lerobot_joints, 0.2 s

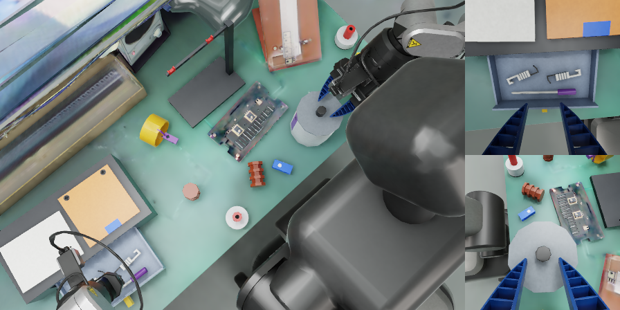R joints 12 -67 7 -134 100 -62 37, 208 -184 170, 8 56 -82, 99 -13 1, 45. L joints 18 61 22 -105 -116 -82 -79, 250 503 148, 17 -1 -99, -11 -99 -1, 45. Camera 124 212 1202, 14 -13 -98, -67 -74 0
{"right_j1.pos": 12.1, "right_j2.pos": -67.2, "right_j3.pos": 7.5, "right_j4.pos": -133.7, "right_j5.pos": 99.8, "right_j6.pos": -61.9, "right_j7.pos": 37.1, "right_grip.pos": 44, "left_j1.pos": 17.7, "left_j2.pos": 60.5, "left_j3.pos": 21.7, "left_j4.pos": -104.7, "left_j5.pos": -115.9, "left_j6.pos": -82.3, "left_j7.pos": -79.3, "left_grip.pos": 44}

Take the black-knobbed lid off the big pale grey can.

{"right_j1.pos": 8.6, "right_j2.pos": -64.4, "right_j3.pos": 12.4, "right_j4.pos": -132.4, "right_j5.pos": 103.7, "right_j6.pos": -62.3, "right_j7.pos": 38.2, "right_grip.pos": 43, "left_j1.pos": 17.7, "left_j2.pos": 60.5, "left_j3.pos": 21.7, "left_j4.pos": -104.7, "left_j5.pos": -115.9, "left_j6.pos": -82.3, "left_j7.pos": -79.3, "left_grip.pos": 44}
